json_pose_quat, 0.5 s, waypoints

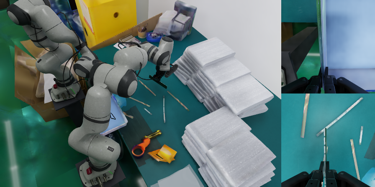R 575 -42 168, -11 -3 -99, -95 -30 11, 7. L 97 70 116, -29 5 -96, -2 -100 -4, 6. Camera 28 -723 1190, 30 51 -81, 86 -51 0
{"right": {"position": [0.575, -0.042, 0.168], "rotation": [0.044, 0.807, -0.588, -0.035], "gripper": 0.007}, "left": {"position": [0.097, 0.070, 0.116], "rotation": [0.023, -0.989, 0.005, 0.147], "gripper": 0.006}}

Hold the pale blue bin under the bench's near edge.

{"right": {"rotation": [0.045, 0.807, -0.588, -0.035], "gripper": 0.000}, "left": {"position": [-0.002, 0.069, 0.099], "rotation": [0.020, -0.989, 0.005, 0.144], "gripper": 0.000}}
